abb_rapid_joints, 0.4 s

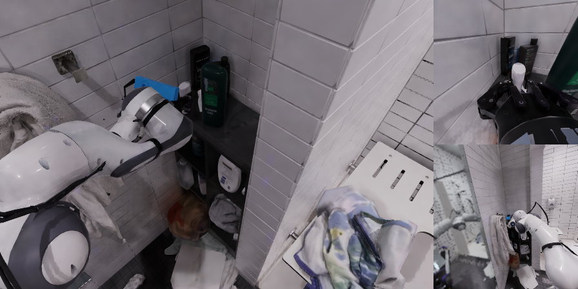R joints 10 63 -23 -50 -130 174 -27, 948 -16 201, 95 -19 -26, -20 -98 0, 31. Camera 241 -296 824, 63 15 -76, 23 -97 0
MoveAbsJ [9.9,63.2,-23.2,-50.2,-129.8,174.3,-27.3], vmax, fine, tool0;
g_MoveTo 30.8;

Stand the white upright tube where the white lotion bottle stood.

MoveAbsJ [14.7,52.3,-23.5,-66.6,-142.2,169.2,-16.3], vmax, fine, tool0;
g_MoveTo 0.0;
